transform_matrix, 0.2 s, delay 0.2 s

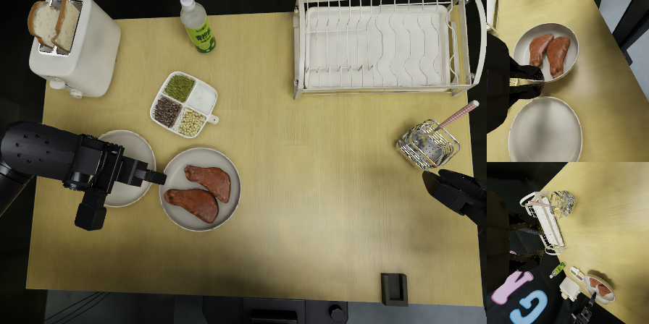R 348 -289 270, 62 44 -64, -10 86 49, 41. L 350 284 80, -7 -23 -97, 26 93 -24, 6. Camera 300 1 854, 12 9 -99, 1 -100 -9
right matrix: -0.775 -0.102 0.623 0.348 0.243 0.863 0.443 -0.289 -0.583 0.494 -0.645 0.270; gripper: 0.041
left matrix: -0.962 0.263 -0.074 0.350 0.273 0.933 -0.233 0.284 0.008 -0.245 -0.970 0.080; gripper: 0.006

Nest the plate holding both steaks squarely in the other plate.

right matrix: -0.775 -0.101 0.624 0.348 0.244 0.863 0.443 -0.289 -0.583 0.495 -0.644 0.270
left matrix: -0.996 0.087 -0.027 0.357 0.091 0.969 -0.231 0.389 0.006 -0.232 -0.973 0.100; gripper: 0.000
